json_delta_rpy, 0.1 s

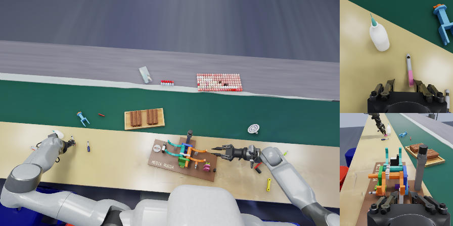R 382 -203 163, 15 84 -52, 99 -17 0, 26. L 393 706 27, 33 19 -92, 52 -86 1, 42. Camera 69 37 1256, 44 2 -90, 8 -100 1

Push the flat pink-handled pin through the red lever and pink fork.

{"right": {"grip": 0.30}, "left": {"position": {"x": -1.2, "y": 1.5, "z": -0.2}, "grip": 0.49}}
